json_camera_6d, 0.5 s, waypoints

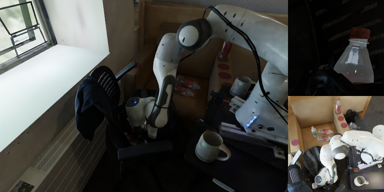R 3 302 991, 16 80 58, -21 60 -77, 72. Camera 588, 1 -76 -65
{"arm": {"position": [0.003, 0.302, 0.991], "rotation": [0.963, -0.004, -0.268, -0.212, 0.601, -0.771], "gripper": 0.072}}

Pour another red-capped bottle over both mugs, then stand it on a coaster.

{"arm": {"position": [-0.017, 0.297, 0.997], "rotation": [0.950, 0.194, -0.243, -0.311, 0.586, -0.748], "gripper": 0.072}}
